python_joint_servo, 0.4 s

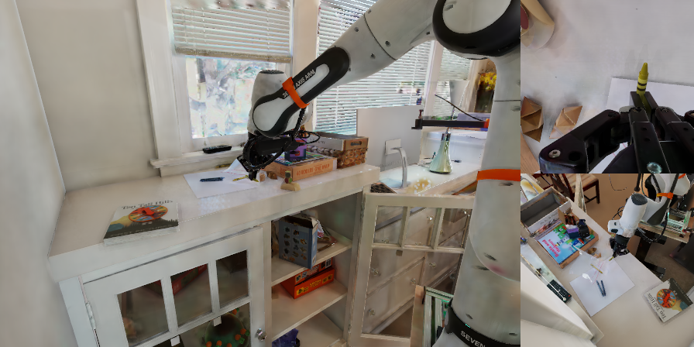R joints -8 2 -2 -121 -8 143 18, 625 -121 438, 31 -13 -94, 39 92 0, 7. Camera 129 540 697, 55 -78 -29, -82 -57 -2
arm.servo_j([-0.146, 0.035, -0.027, -2.107, -0.139, 2.497, 0.307])
arm.gripper.move(0.007)

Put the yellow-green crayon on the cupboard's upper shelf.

arm.servo_j([-0.144, -0.243, -0.012, -2.324, -0.138, 2.406, 0.308])
arm.gripper.move(0.000)
